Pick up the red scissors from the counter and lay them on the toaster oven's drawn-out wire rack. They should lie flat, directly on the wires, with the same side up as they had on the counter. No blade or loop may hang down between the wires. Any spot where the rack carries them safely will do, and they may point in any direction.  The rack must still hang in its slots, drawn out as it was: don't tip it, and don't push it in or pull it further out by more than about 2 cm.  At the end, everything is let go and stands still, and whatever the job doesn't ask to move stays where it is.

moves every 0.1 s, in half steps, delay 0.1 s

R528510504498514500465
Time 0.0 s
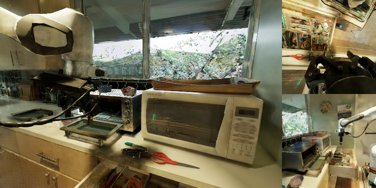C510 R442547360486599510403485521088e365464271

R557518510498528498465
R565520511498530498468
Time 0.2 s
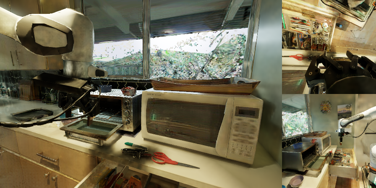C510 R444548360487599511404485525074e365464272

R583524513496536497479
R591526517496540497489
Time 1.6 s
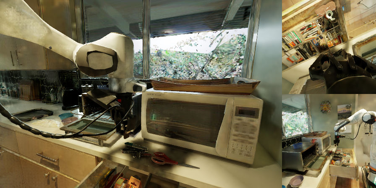C510 R483562366497600509436491577052e384465302

R591528517498538500500
R595532517496540499500
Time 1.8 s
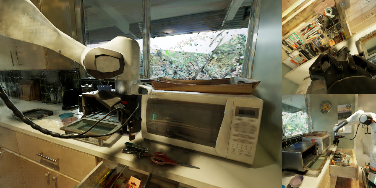C510 R489564367498600509444492583052e388467306

R598534520496542499500
R592532519496538499500
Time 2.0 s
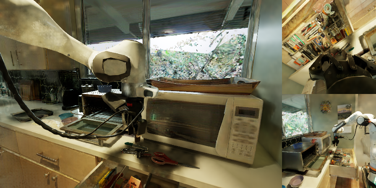C510 R495566368499600508452492587052e391469311

R594534519496538499500
R598538520496540499500
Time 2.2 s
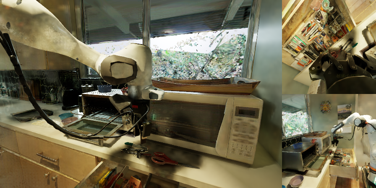C510 R500569369500600507460493591052e395472315

R589534516496538499500
R591536517496538501500
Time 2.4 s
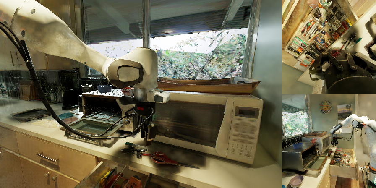C510 R507572371501600506469494595052e399476319

R593538517495540503500
R583534515495538503500
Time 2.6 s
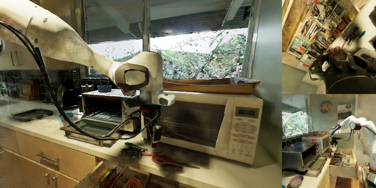C510 R512574372502600506477495597052e403480323

R585540514495538505500
R587544516495540505500
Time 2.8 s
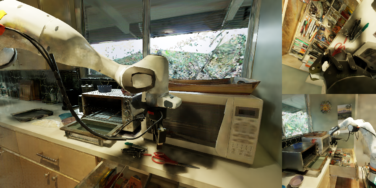C510 R518577372503600504486496599052e407484326

R579540515497538506500
R575540514495536505500
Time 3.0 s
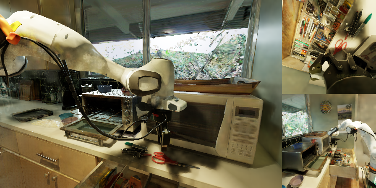C510 R524580373502600503496497600052e411489329

R567538513497534506500
R559532512497530504500
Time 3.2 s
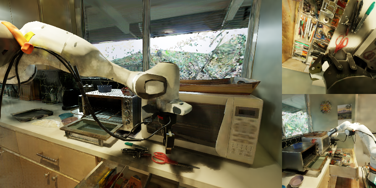C510 R529584374502600502506498600052e416496331

R551528511497526504500
R537520509497520504500
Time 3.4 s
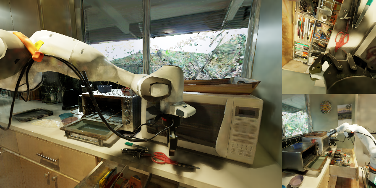C510 R532585375502600502511498599052e419499332

R529516508499520504500
R525514508499520504500
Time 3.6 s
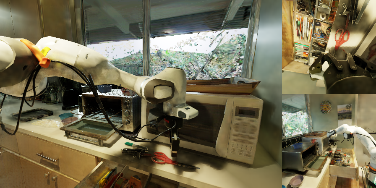C510 R535587375502600501516499599052e421503333

R522512505499520506500
R520512503499520506500
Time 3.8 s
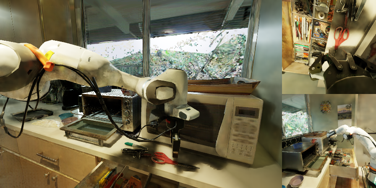C510 R536588376502600501519499598052e423505333

R520514503499518504500
R520514503499518504500
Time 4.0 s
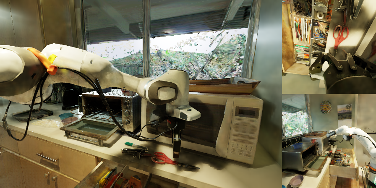C510 R537588376501600500523499597052e424507333

R514512502499516504500
R508508501499512504500
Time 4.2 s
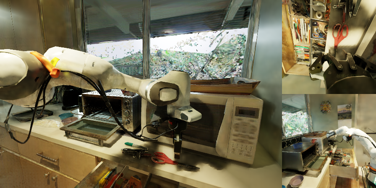C510 R538589376501600500526500596052e425509333

R504504501499508504500
R502502500501506504500
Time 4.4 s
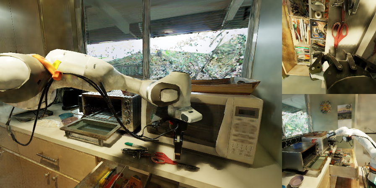C510 R539590376502600499528500596052e426510333

R500500498501504504500
R498500498501504504500
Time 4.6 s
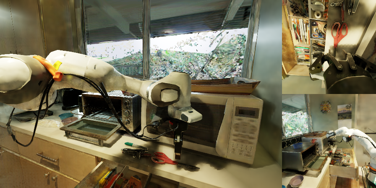C510 R539590376501600500529500596052e426511333

hold
hold
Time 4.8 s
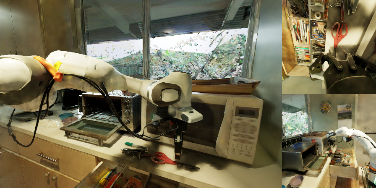C510 R539590376500600500529500596052e427511333

hold
hold
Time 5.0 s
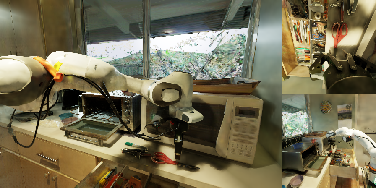C510 R539590376500600500530500595052e427512333

hold
hold
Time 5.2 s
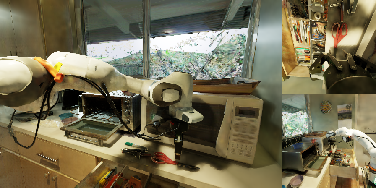C510 R539590376500600500530500595052e427512333

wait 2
R497516506
R495532509
R492536511
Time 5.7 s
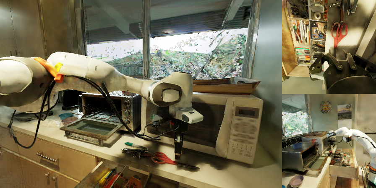C510 R538591376499600500530500595052e427513333

R494542511
R496538512
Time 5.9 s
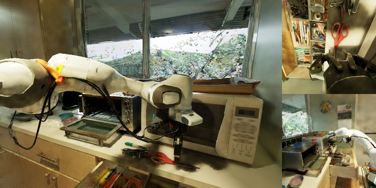C510 R538594376498600499530501595052e427514333

R498534512
R499530510
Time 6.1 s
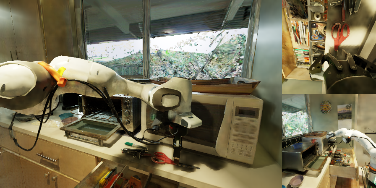C510 R538596377498600499530502595052e428515334

R499526510
R499520508
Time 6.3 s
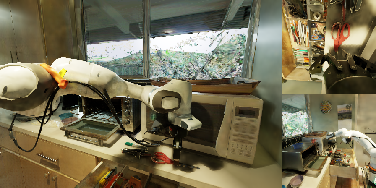C510 R538598377498600499530502595052e428515334

R499520508
R497522508
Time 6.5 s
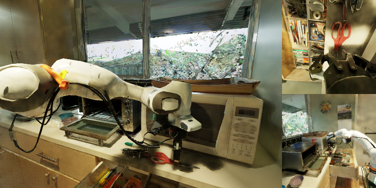C510 R538599377498600499530502595052e428516334

R497522508
R497518508
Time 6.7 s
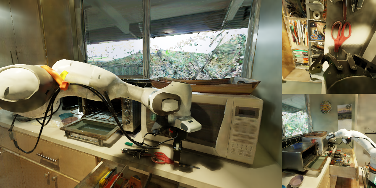C510 R538600377498600499530502595052e428516334

R497512508
R497508508
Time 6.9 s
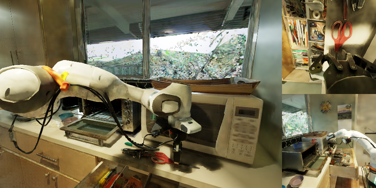C510 R538601377498600499530502595052e428517334

R497506508
R497506508503500496460
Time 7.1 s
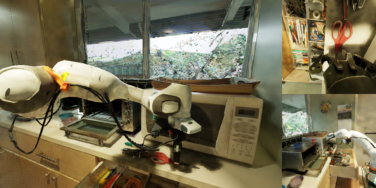C510 R538602377499600499530501595051e428517334

R495506505502500498460
R492502503502500500460
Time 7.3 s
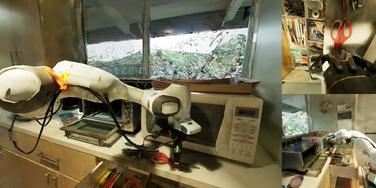C510 R538602378500600499530501595039e428517335

R492496499502500500461
R493498495500500502471
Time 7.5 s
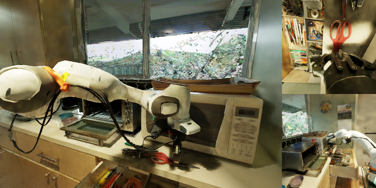C510 R538602379500600500530500595020e427516335

R495498495500500502480
R496498497500500502480
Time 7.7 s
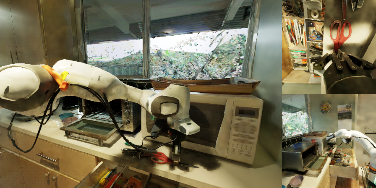C510 R538602378500600500530500595020e427515335

R498498498500500500480
hold
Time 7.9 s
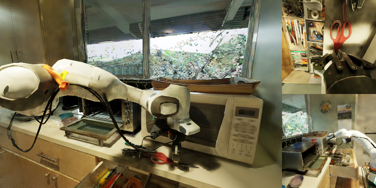C510 R537602378500600500530500595020e427515335

hold
hold
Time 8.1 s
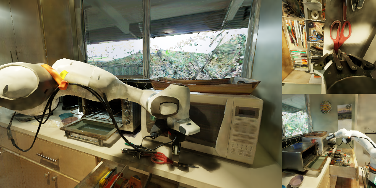C510 R537602378499600501531500595020e427515335

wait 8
R500470498
R501440496
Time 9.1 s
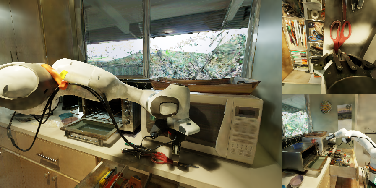C510 R538601378500600501530499595020e427514334

R499394496
R495360495
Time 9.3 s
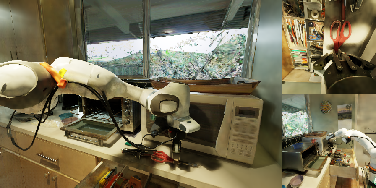C510 R538597378501600501530499595020e426512334

R484340498
R478334501
